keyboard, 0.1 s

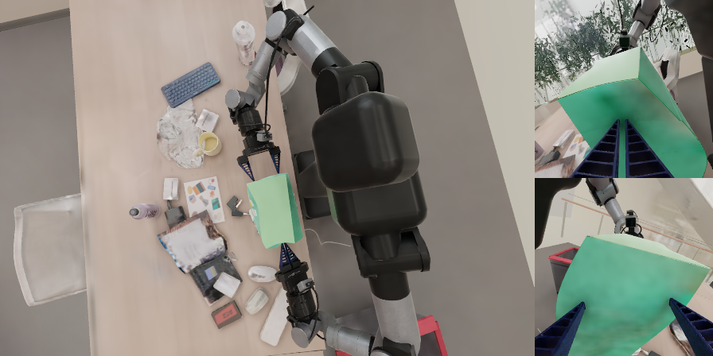R -4 852 96, 34 1 -94, -88 -35 -32, 100. L 62 849 -156, -27 -3 96, 90 36 26, 9. Camera 1094, 0 100 10, 100 0 0

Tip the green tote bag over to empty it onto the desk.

R> a2 i1 l2 x1 L> a1 l1
